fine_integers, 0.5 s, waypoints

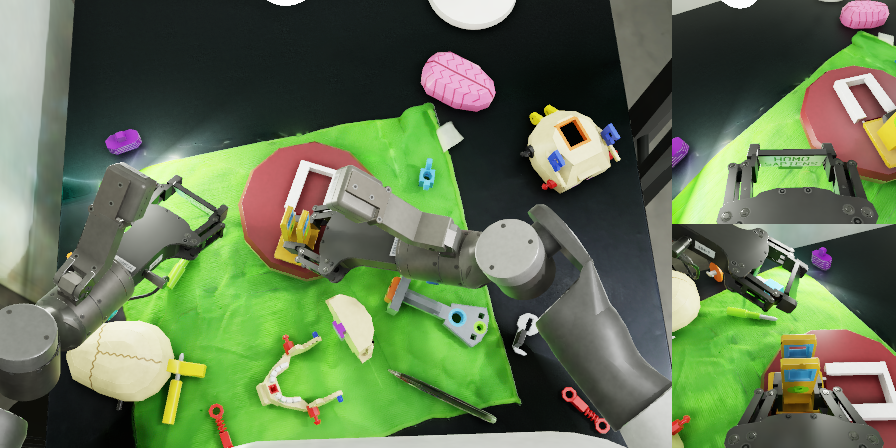R 362 55 50, 28 83 -49, 94 -33 -1, 24. L 402 170 62, 72 -50 -48, -57 -82 0, 57. Camera 105 19 891, 30 -1 -95, -3 -100 0
36221,5500,5018,-18724,-13272,-10934,2390,40232,16976,6216,23584,-7315,13998,5728

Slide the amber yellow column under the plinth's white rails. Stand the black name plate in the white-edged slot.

36811,5354,5051,-18636,-13271,-10952,0,40237,16977,6194,23584,-7319,14002,1592
